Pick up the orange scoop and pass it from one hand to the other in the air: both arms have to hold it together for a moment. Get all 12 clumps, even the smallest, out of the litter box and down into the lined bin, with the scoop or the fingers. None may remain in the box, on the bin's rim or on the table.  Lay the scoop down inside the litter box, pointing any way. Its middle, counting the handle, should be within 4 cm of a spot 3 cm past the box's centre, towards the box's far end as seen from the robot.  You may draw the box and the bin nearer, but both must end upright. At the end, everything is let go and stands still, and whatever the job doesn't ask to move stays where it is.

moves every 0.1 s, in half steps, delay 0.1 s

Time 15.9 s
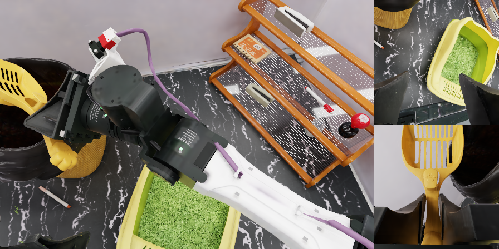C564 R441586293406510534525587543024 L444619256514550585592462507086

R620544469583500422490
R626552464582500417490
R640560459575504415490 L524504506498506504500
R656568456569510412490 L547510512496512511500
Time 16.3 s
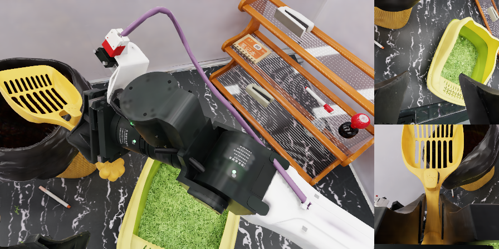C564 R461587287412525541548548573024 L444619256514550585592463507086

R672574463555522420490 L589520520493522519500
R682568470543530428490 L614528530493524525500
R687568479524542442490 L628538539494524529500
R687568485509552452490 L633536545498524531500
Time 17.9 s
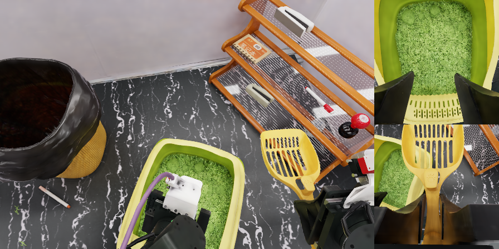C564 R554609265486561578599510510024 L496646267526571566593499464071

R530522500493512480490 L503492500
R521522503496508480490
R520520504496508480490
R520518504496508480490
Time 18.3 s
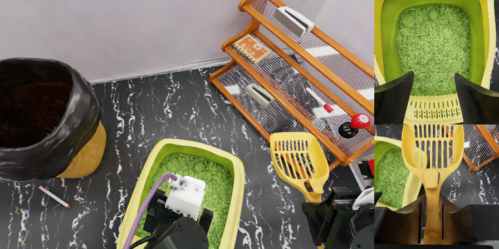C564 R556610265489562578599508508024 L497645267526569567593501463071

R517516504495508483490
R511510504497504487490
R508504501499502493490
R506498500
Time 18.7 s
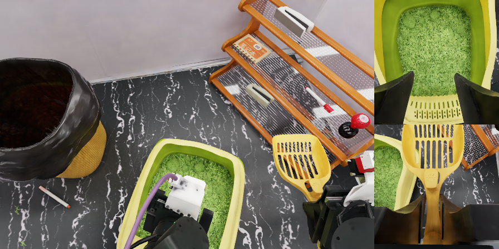C564 R557612265495564576600501505024 L497645268526569567593501463071

R504498499
hold
hold
hold
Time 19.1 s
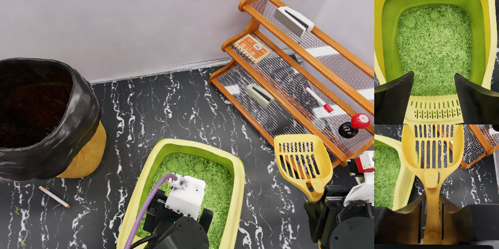C564 R558612265496564576600500505024 L497645268526569567593501463071

hold
hold
L506526495490500498482
L515550490482500497482
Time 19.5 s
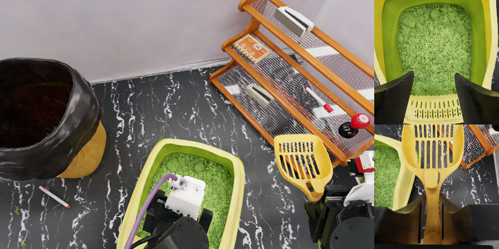C564 R558612265496564576600500505024 L497645267525570567593502463066

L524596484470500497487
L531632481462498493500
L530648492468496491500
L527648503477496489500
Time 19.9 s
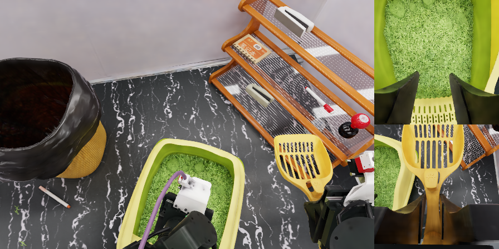C564 R558612265496564576600500505024 L500661265524579556592499462053

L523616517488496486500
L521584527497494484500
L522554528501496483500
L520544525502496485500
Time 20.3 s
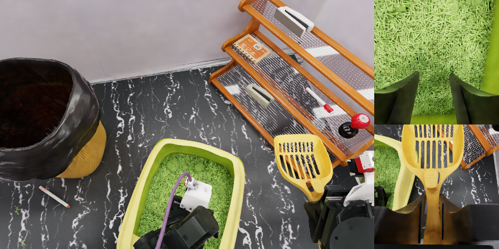C564 R558612265496564576600500505024 L502677266523583551593497463053

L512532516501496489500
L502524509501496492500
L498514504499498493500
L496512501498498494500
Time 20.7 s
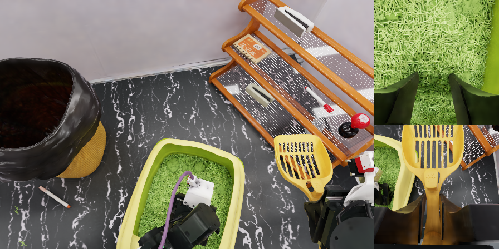C564 R558612265496564576600500505024 L504680268526581553593495463053

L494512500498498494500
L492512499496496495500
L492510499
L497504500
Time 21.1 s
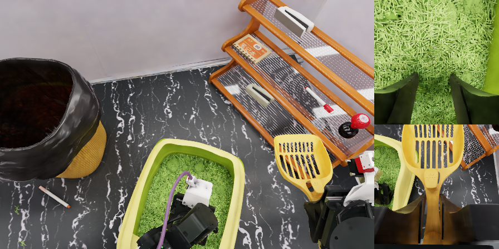C564 R558612265496564576600500505024 L503681268526581552593494464053

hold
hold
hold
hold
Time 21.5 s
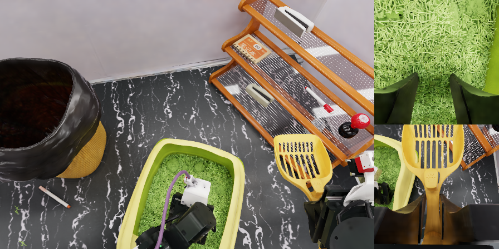C564 R557612265496564577600500505024 L503681268527581552593492465053

hold
L499500498501502502460
L499500498501502502460
L500500500501502502460
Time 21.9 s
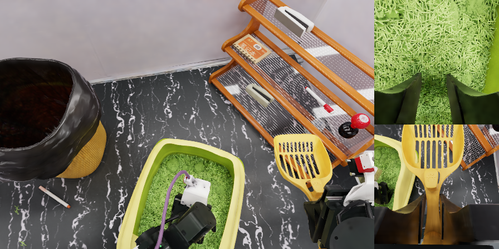C564 R557612265496564577600500505024 L503682268527581552593492465015

L501498502500500500485
L501498502500502500492
hold
hold
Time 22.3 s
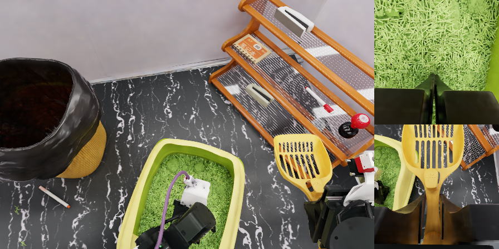C564 R557612265496564577600500505024 L503682268527581552593492465000

hold
hold
hold
hold
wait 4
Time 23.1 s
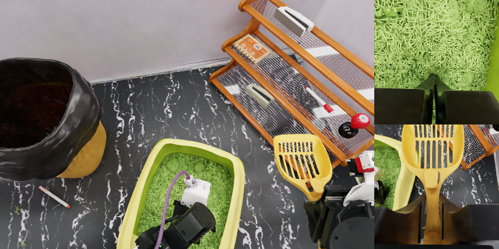C564 R557612265496564576600500505024 L503682268527581552593492464000

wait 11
L496478493
L494454487
L497442484503512497540
L500434482508524493540
L510442481511546488540
L511460479512564487522
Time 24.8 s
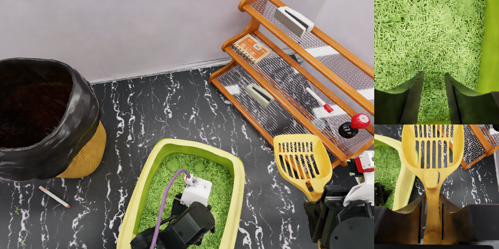C564 R557612265496564576600500505024 L504674268532580552591491459039

L513480478512580484518
L518490478515592481510
L528488481518596478500
L535482480520598474500
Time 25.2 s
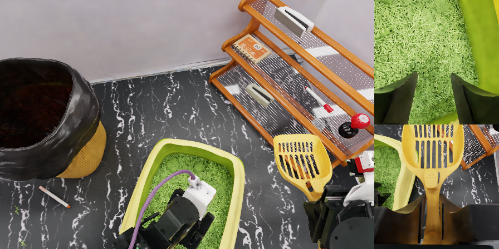C564 R557612265496564576600500505024 L504672266551576541573488432059

L538482477520594474500
L537488475517594474500
L536498474516588475500
L536502474514584477500
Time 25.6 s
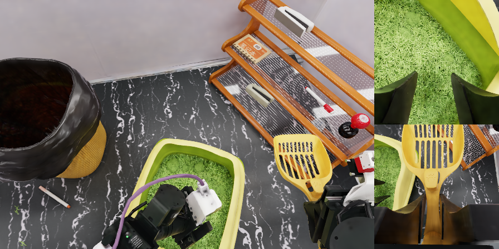C564 R557612265496564576600500505024 L508670265572567518534488407059

L536502474513578478500
L533500474511574479500
L529508469507564483500
L523520466504556486500
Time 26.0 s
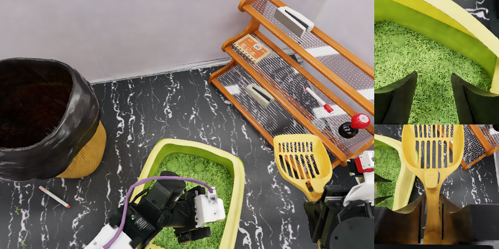C564 R557612265496564576600500505024 L513670265580560498502495400059

L521536463499540490500
L522546465496528493500
L522544467493518495500
L522536473495512494500
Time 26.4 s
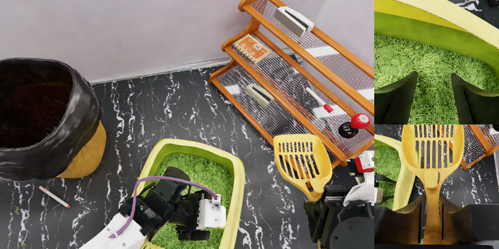C564 R557612265496564576600500505024 L515676264580559489489495401059

L524530473496510493500
L523526472496510493500
L518524469495510494500
L509522468492508497500
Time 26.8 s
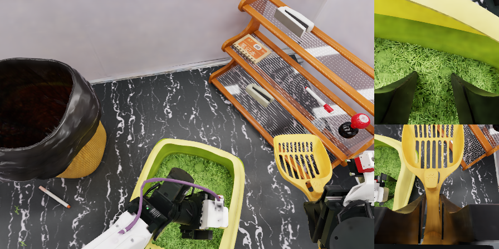C564 R557612265496564576600500505024 L517678264581557489488498401059

L505518466490508498500
L504516465490508498500
L504516465490508498500
L504516465490508498500
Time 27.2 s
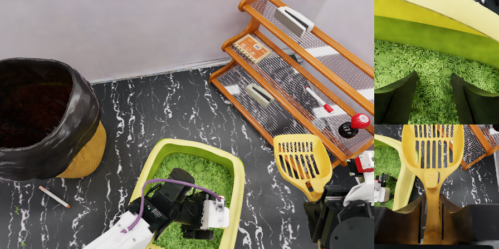C564 R557612265496564576600500505024 L518679264581557489487498401059

L502514469490506498500
L500508479492504499500
L501502492
hold
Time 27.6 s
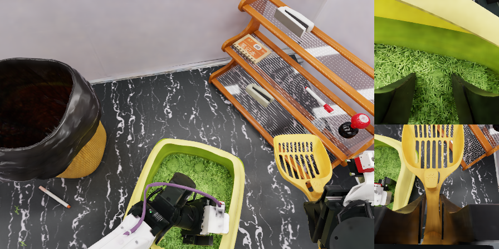C564 R557612265496564576600500505024 L518681260581556484484495401059

hold
hold
hold
L500500503501498502460
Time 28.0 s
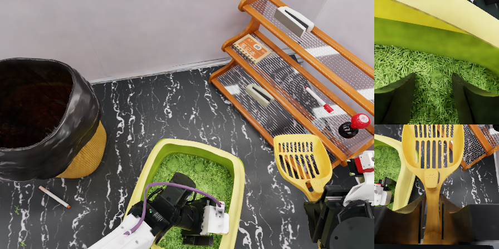C564 R557612265496564576600500505024 L518681260581556483484494401059

L500500503501498502460
L500500503501500502460
L500500503501500502477
L500500503501500502478
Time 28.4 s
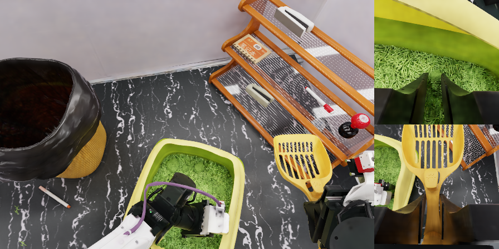C564 R557612265496564576600500505024 L518681260581556483484493401023

L500500503501500502478
hold
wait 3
L488474505
L478450506
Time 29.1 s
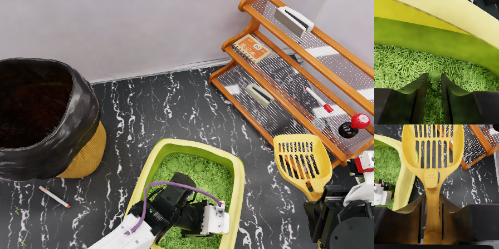C564 R557612265496564576600500505024 L518681260581556483484493402023

L458408513503496500490
L445364519506494498490
L425326539509474495490
L416316547509460495490
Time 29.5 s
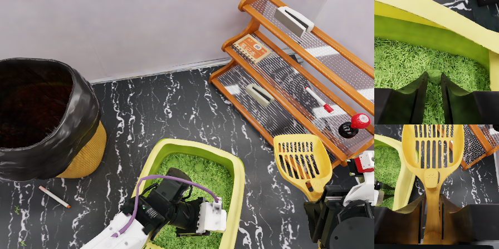C564 R557612265496564576600500505024 L513667263581557486488493401023

L402330546504444499490
L396348549498432504490
L389360555494422505490
L384366559494418505490
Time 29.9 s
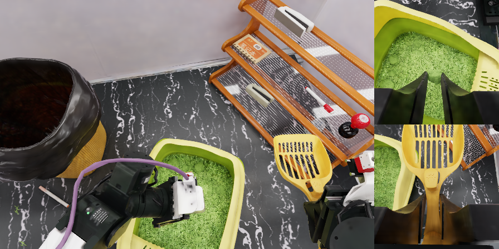C564 R557612265496564576600500505024 L501644270583555508511499401023

L376370562494416505490
L373372561495414504490
L367374561495414504490
L365378558497414503490
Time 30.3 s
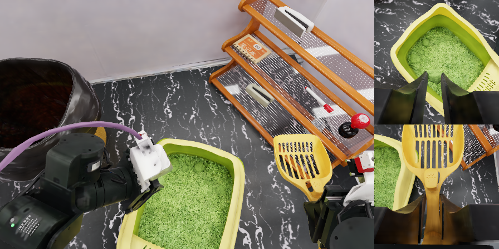C564 R557612265496564576600500505024 L483621283571557542551500414023

L360380556497414503490
L359386558498414501490
L353406566496416501490
L347432574493420501490
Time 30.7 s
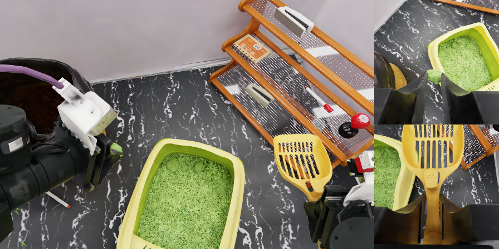C564 R557612265496564576600500505024 L464599294549554569580503440023

L336464583493426501490
L333482586496434501490
L334500587499444498490
L337504590504452499490
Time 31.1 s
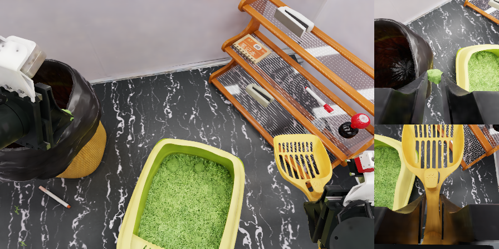C564 R557612265496564576600500505024 L439594308524556579595503470023

L340506593507458499490
L344502595510460499490
L366510586510466499490
L386524574506470500490
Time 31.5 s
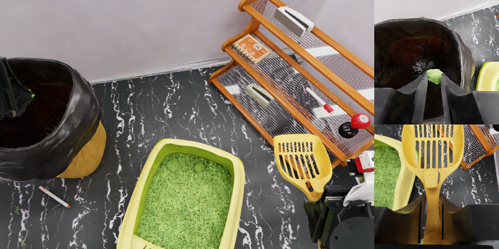C564 R557612265496564576600500505024 L415598323508556582599502489023

L424560553494478500490
L448582543489484502490
L470604529481488503490
L480620523477490501490
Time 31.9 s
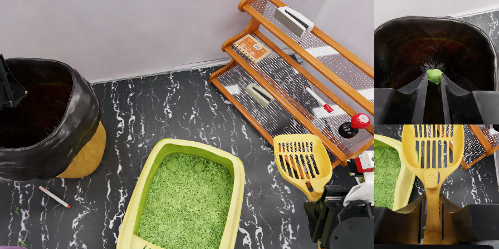C564 R557612265496564576600500505024 L408610328503563578600501495023

L485606519481492503527
L485584519487492503527
L486542518497494505525
L489510521505496506500
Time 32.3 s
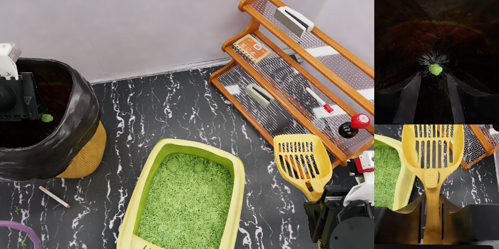C564 R557612265496564576600500505024 L406627328502574567600499498048

L492496518507496505500
L490496516508496503500
L492496515508496503500
L492494515508496503500
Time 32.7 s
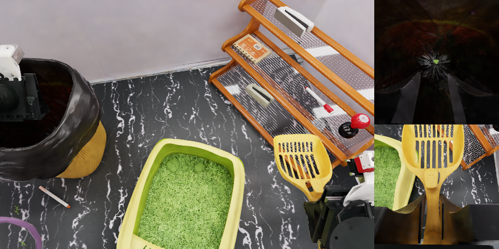C564 R557612265496564576600500505024 L406628328501574567600500498049

L492496512505496503500
L495496507
L497498503
hold
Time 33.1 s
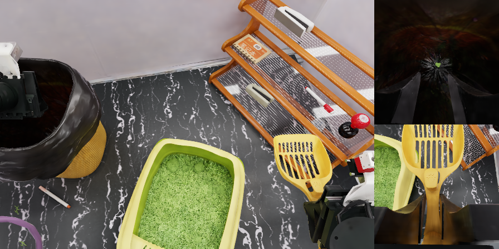C564 R557612265496564576600500505024 L405628330499572569600502499049

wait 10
L500476497507502499500
L499448496513502499500
L495398494526502499500
L492350491537502500500
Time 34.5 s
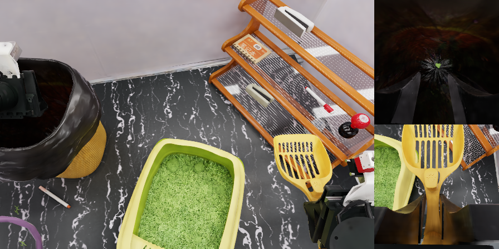C564 R557612265496564576600500505024 L405627330499572570600502500049

L503318479544506499500
L515310466544508499500
L548344436533514498500
L576374420523520499500
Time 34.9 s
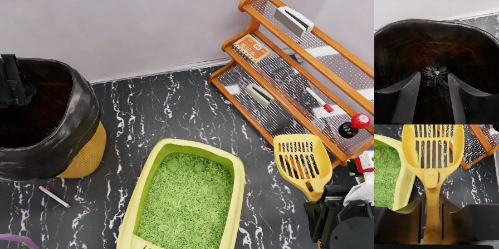C564 R557612265496564576600500505024 L407606330501558581600502497049

L615414401511528498500
L646442393503534497500
L663464388499540498500
L657472388497540500500
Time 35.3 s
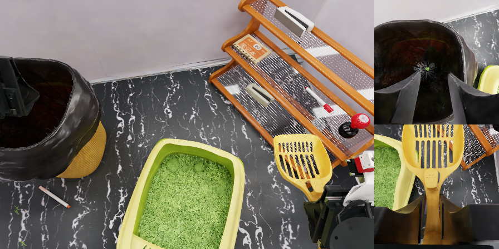C564 R557612265496564576600500505024 L423597318511555583599502486049

L649492388497548500500
L643506390496556501500
L633536396496572501500
L629552408498584504500
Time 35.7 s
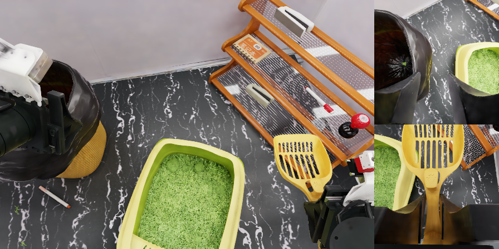C564 R557612265496564576600500505024 L448599302531559575592501462049

L617570418500594503500
L612570431507602502500
L607568440510606499500
L606566442513610497500
